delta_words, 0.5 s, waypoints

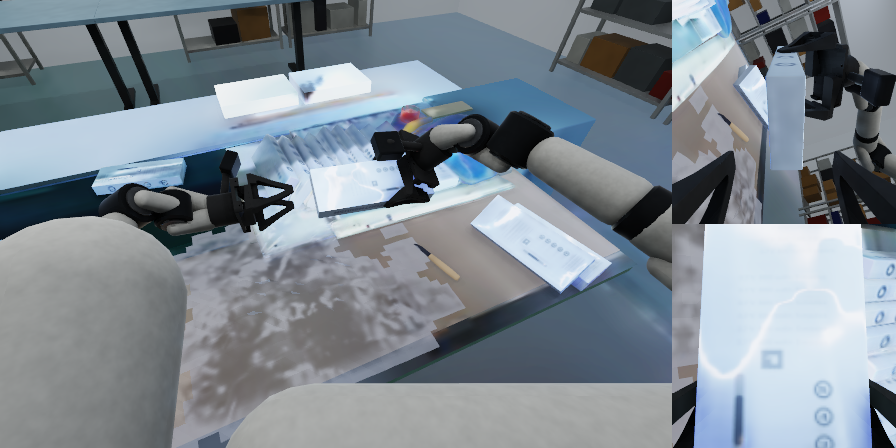R 88 401 496, -62 77 17, -22 -38 90, 88. L -91 402 454, 96 0 26, 11 -92 -37, 62. Base. Camera 575, 0 72 69, 100 1 0

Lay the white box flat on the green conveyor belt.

R left 3 up 4 near 1 tipaway 0 close 18 L right 1 up 1 away 1 tipaway 0 open 1
